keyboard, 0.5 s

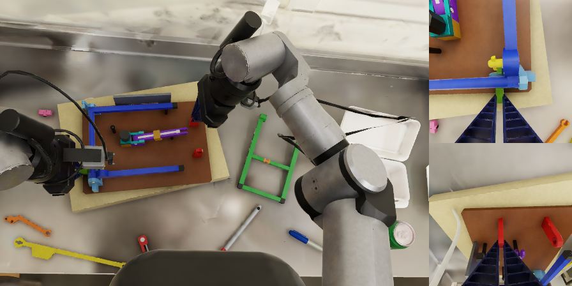R 61 787 333, -26 97 -3, 12 0 -99, 8. L -199 815 198, 28 96 11, 8 9 -99, 11. Camera 878, 13 94 32, 99 -14 0

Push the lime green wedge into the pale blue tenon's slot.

R> z16 L> d1 z14
